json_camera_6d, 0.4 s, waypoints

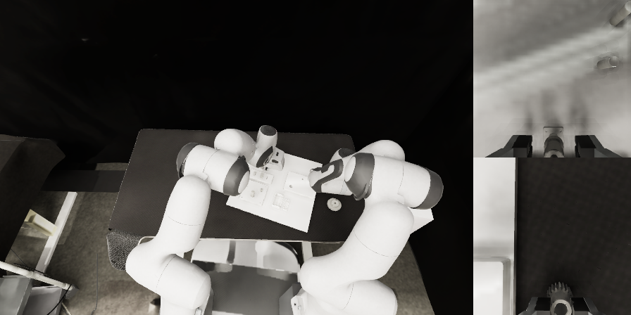R 431 147 1272, -1 57 82, 94 28 -19, 15. L 130 48 1338, -1 57 82, 94 29 -19, 33. Camera 1152, 1 -57 -82
{"right": {"position": [0.431, 0.147, 1.272], "rotation": [0.337, -0.770, 0.542, 0.941, 0.281, -0.187], "gripper": 0.015}, "left": {"position": [0.130, 0.048, 1.338], "rotation": [0.343, -0.769, 0.539, 0.939, 0.285, -0.190], "gripper": 0.033}}

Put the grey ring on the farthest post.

{"right": {"position": [0.431, 0.147, 1.272], "rotation": [0.338, -0.769, 0.542, 0.941, 0.282, -0.186], "gripper": 0.000}, "left": {"position": [0.130, 0.043, 1.330], "rotation": [0.341, -0.770, 0.539, 0.940, 0.281, -0.193], "gripper": 0.033}}
